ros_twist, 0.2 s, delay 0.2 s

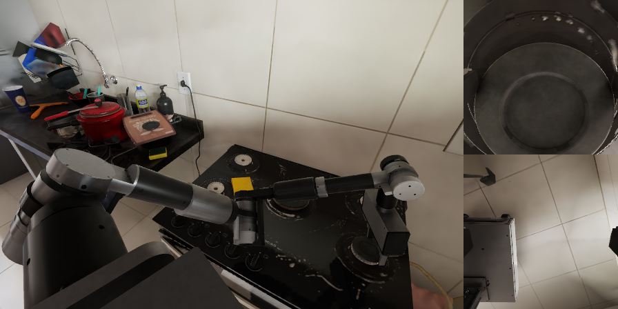R 463 -415 104, 4 1 -100, 1 -100 -1, 82. L 676 90 46, 14 -15 -98, -73 -68 1, 78. Base. Head 51 34. Camera 112 57 623, 52 64 -56, 78 -63 1

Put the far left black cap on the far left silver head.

right_twist: {linear: {x: 0.000, y: 0.000, z: 0.000}, angular: {x: 0.00, y: 0.00, z: 0.00}}
right_gripper: {position: 0.082}
left_twist: {linear: {x: -0.001, y: -0.005, z: -0.017}, angular: {x: -0.01, y: -0.01, z: 0.00}}
left_gripper: {position: 0.082}
cmd_vel: {linear: {x: 0.000, y: 0.000}, angular: {z: 0.00}}
head: {pan: 0.00, tilt: 0.00}
